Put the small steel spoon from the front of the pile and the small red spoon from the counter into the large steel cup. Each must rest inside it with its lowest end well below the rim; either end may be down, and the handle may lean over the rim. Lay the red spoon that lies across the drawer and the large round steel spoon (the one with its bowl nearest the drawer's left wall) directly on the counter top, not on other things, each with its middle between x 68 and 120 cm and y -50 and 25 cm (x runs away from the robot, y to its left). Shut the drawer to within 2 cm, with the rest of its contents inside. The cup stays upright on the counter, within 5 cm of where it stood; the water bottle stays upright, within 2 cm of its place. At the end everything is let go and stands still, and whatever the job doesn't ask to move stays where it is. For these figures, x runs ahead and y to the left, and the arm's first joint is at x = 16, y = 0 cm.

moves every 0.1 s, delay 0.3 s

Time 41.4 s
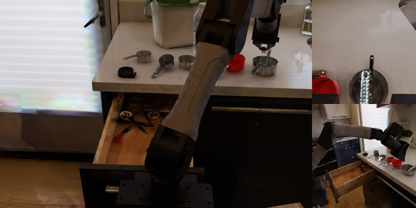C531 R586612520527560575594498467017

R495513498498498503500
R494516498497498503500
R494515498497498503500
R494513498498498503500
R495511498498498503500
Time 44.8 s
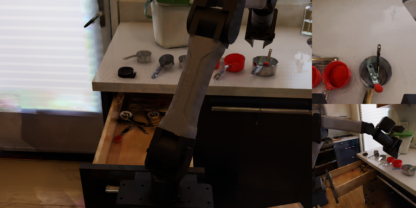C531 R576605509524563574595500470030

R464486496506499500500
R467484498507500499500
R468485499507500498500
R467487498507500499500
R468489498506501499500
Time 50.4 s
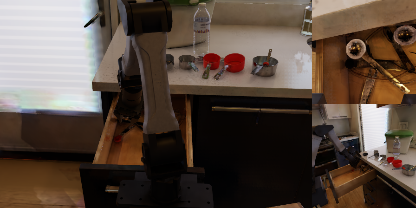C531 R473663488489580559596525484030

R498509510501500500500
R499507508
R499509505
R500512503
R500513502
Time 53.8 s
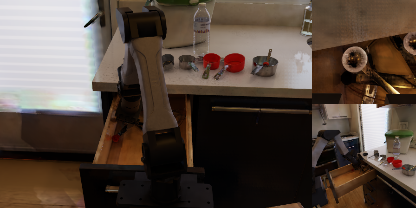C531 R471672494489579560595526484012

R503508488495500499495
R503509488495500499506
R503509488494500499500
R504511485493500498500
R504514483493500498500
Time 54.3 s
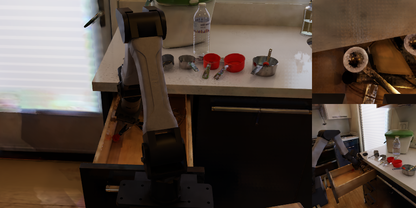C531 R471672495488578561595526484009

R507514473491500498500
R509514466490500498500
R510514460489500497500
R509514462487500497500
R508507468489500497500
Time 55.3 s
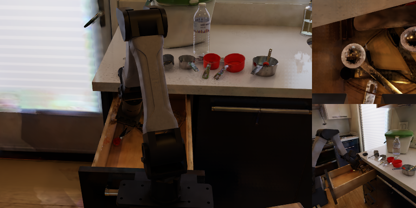C531 R472672489488579560595527484007

R503492497
R502492498499500499506
R502492499
R502492499
R502492500
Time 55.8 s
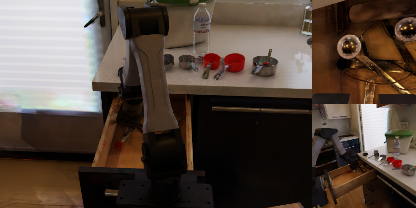C531 R473671485488581557595525483004

R501493502501500499506
R500494504
R498493508504500500506
R497493509504500501500
R497493509504500501500
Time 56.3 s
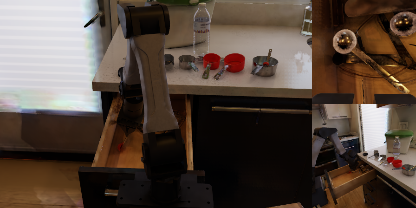C531 R474671483490584554596523482000

R498493509504500501500
R498493509504500501500
R498494508504500501500
R497495508504500501500
R498496506503500501500
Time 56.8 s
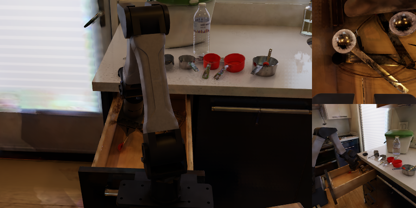C531 R474671483490584554596523482000

R499497504
R499499502
hold
hold
hold
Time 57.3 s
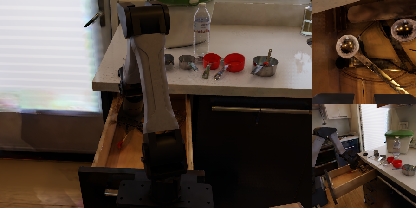C531 R474669484490582557596524483000

hold
R502493489
R503485479
R505465473
R505450474
R500438481500499500500
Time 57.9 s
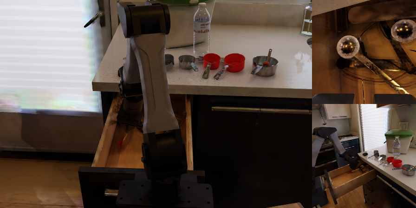C531 R474668483490582557596524483000

R496435484499498500500
R492440487496497500500
R488444491494496499500
R484452506494496499500
R482458516495496500500
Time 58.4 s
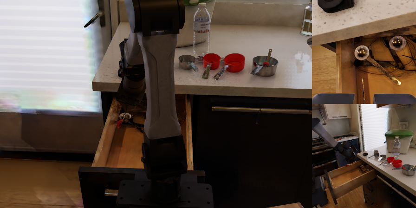C531 R474643479488576564595528486000

R483473521494496499500
R484487522493497499500
R484501521491496498500
R484507520491496498500
R484505523492495499500
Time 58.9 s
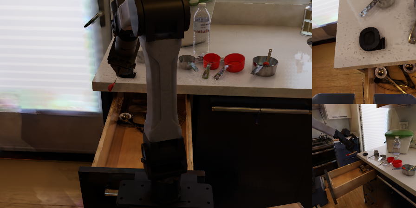C531 R468617490484571568595530491000

R483502527494495500500
R483503531495495500500
R483508533495495500500
R484513532495495499500
R486519532494495499500
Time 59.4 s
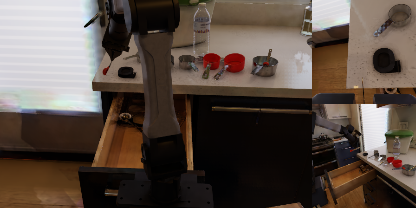C531 R463612503482571568595530493000

R488522533494495499500
R489523533495495500500
R489529532494495500500
R490534530493495499500
R495545519491496498500
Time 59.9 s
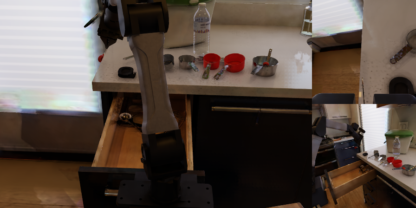C531 R457609521479569569595532498000

R499552506489497498500
R501553494488498497500
R501548493489498498500
R500541494491498498500
R500537495491498499500
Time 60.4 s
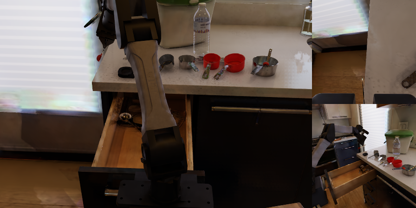C531 R453616532477569568595532500000

R500534495492499499500
R500534495492499499500
R501532494492499499500
R501532494492499499500
R501531494493499499500
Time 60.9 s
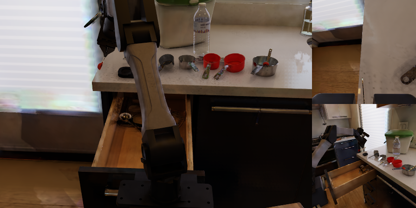C531 R454623531477573565595530499000

R501532494492499499500
R501532494492499499500
R501532494492499499500
R501530494493499499500
R501526495493499499532
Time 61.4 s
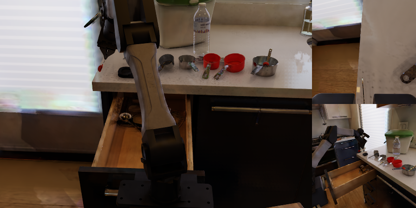C531 R454625531477574564595530499000

R501524495494499499532
R500523495494499499522
R501524495494499499500
R501521495494499499500
R501515496496499500500
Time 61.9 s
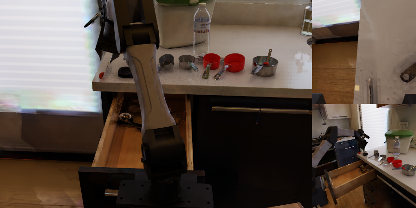C531 R454627531478575562596530498032

R500505498
R499497500
R499495501
R499495501
R499496501
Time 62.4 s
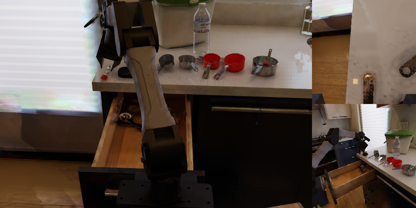C531 R454634529478579558596529497032

R499495501
R499496501
R499496501
R499496501
R500496500
R500495501
R500495500
R500494501
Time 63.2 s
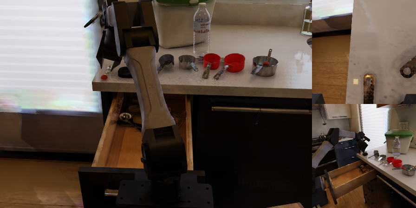C531 R454634530478578558596529498032

R500494501
R500481500503500500500
R500468500505500501500
R501449499508500502500
R502436499510500503500
R501449484511494500495
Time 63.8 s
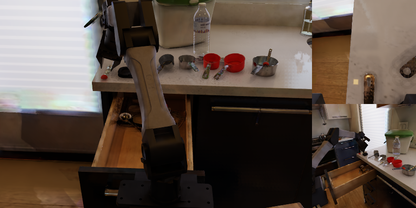C531 R454632529477578558596529498032

R500468470512487497495
R505496460511482494493
R508509464513479493500
R511514471515478493500
R512511475517477493500
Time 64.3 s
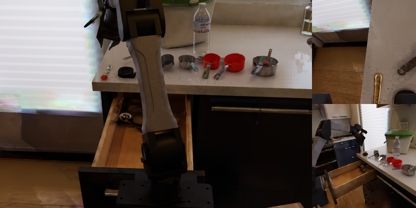C531 R456612523473569567595530508025

R516507479519477494500
R517504481520477495500
R516508482521476495500
R514514483520475494500
R512522487520474493500
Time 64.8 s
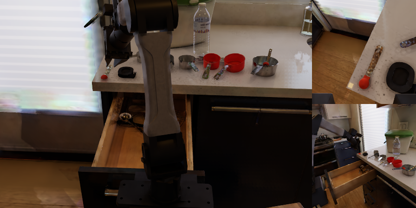C531 R462620505461565566591519535022

R511527490519474493500
R509531496519474493500
R507535501518475494500
R505542506517476494500
R504552504514478494500
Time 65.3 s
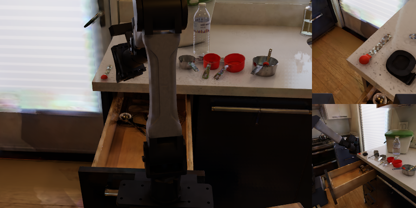C531 R470629495447555564579504562022

R504556502512479494500
R504553502512479494500
R502537503509484496500
R501532503509486496500
R500527506509487497500
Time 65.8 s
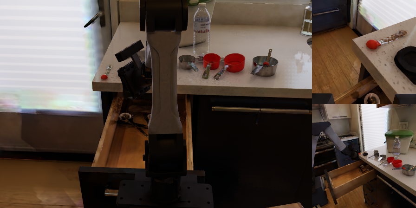C531 R474643496434548558560486579022

R501529507508488497500
R503528505505490498500
R503525503504492498500
R501522503504493499500
R500522503503493499500
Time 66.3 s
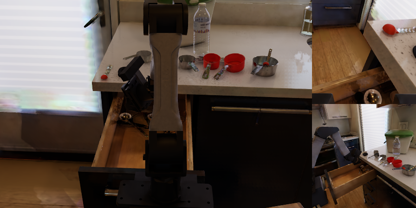C531 R475653497428546552546476586022

R501522502502494499500
R502522501501495499500
R502522501501495499500
R501524500500495499500
R501522499499496499500
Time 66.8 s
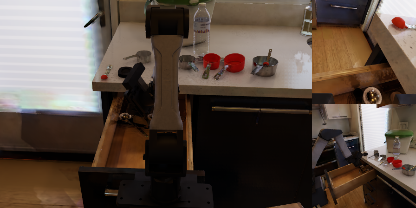C531 R476657498425544549539469587022

R500519498498498500500
R500517497497499500500
R500517497496499501500
R500517497496499501500
R500517497496499501500
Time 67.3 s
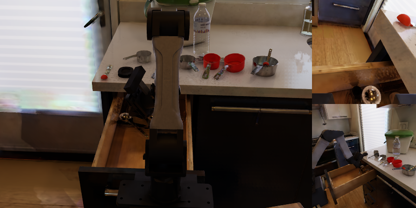C531 R477659498424544548535465587022

R500515497496500500500
R500509497
R500503499
hold
hold
